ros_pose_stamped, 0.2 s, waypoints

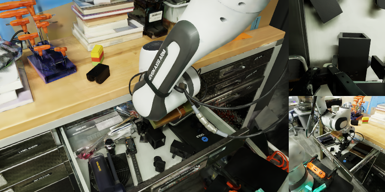R 436 -12 228, 0 0 -100, 22 97 0, 57. Camera 72 370 842, 56 -52 -64, -69 -73 0
pose: {position: {x: 0.4358, y: -0.0123, z: 0.2282}, orientation: {x: -0.113, y: -0.994, z: 0.002, w: 0.000}}
gripper: {position: 0.0570}

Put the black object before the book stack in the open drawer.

pose: {position: {x: 0.4360, y: -0.0134, z: 0.2319}, orientation: {x: -0.113, y: -0.994, z: 0.002, w: 0.000}}
gripper: {position: 0.0568}
